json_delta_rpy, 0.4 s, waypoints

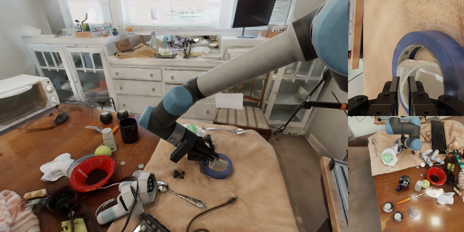R 491 49 58, -73 -37 -58, 52 26 -82, 8. Camera 370 510 511, 46 -72 -52, -85 -53 -1

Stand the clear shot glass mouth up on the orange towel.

{"arm": {"position": {"x": -7.9, "y": -1.3, "z": 65.5}, "rotation": {"roll": 0.0, "pitch": 0.1, "yaw": -0.1}, "grip": 0.00}}
